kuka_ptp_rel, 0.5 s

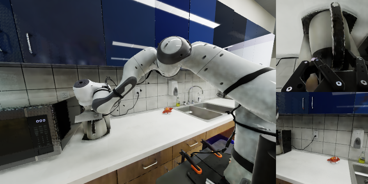R joints 29 48 27 -80 -68 132 89, 600 553 167, 59 -2 -81, 4 100 1, 62. Camera -56 454 437, 92 -38 -13, -39 -92 -4

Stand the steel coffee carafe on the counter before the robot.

PTP_REL {A1 0.27, A2 -0.04, A3 -0.05, A4 0.10, A5 0.30, A6 -0.74, A7 -0.05}
GRIP(10.2)
